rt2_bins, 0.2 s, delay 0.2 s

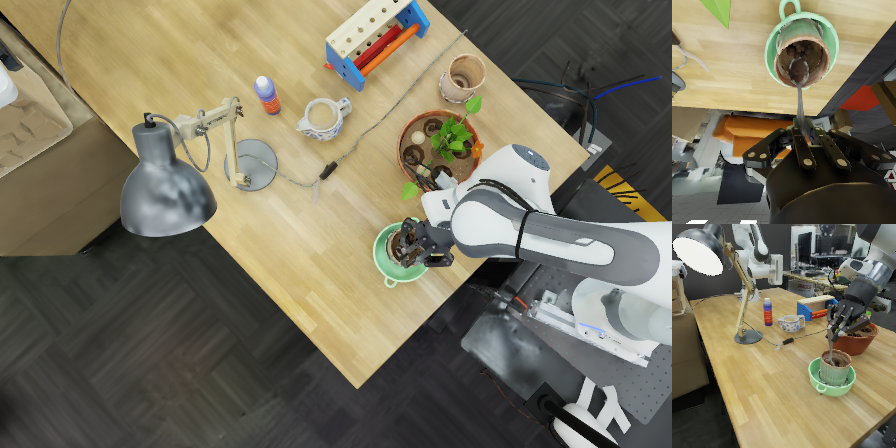R 458 233 195, 4 65 -76, -100 3 -2, 17. Camera 578 331 1051, 6 -7 -100, -77 -64 0

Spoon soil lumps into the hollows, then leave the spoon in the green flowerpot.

0 128 133 124 116 129 127 254
